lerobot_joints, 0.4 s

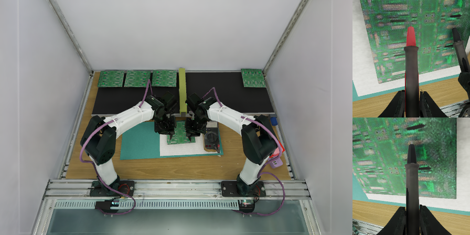R joints 36 102 73 -54 -19 43, 245 -56 87, -10 32 -94, -11 -94 -31, 12. L joints -40 102 78 -56 16 -47, 248 32 105, -5 -33 -94, 10 -94 32, 12. Camera -164 7 950, 51 0 -86, 0 -100 0
{"right_j1.pos": 36.5, "right_j2.pos": 101.7, "right_j3.pos": 72.8, "right_j4.pos": -54.2, "right_j5.pos": -18.7, "right_j6.pos": 43.3, "right_grip.pos": 14, "left_j1.pos": -40.1, "left_j2.pos": 102.1, "left_j3.pos": 78.3, "left_j4.pos": -56.0, "left_j5.pos": 16.3, "left_j6.pos": -47.1, "left_grip.pos": 13}

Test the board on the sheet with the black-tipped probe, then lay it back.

{"right_j1.pos": 36.4, "right_j2.pos": 100.7, "right_j3.pos": 70.8, "right_j4.pos": -52.5, "right_j5.pos": -19.0, "right_j6.pos": 42.9, "right_grip.pos": 0, "left_j1.pos": -40.7, "left_j2.pos": 103.4, "left_j3.pos": 76.1, "left_j4.pos": -54.2, "left_j5.pos": 17.3, "left_j6.pos": -47.5, "left_grip.pos": 0}
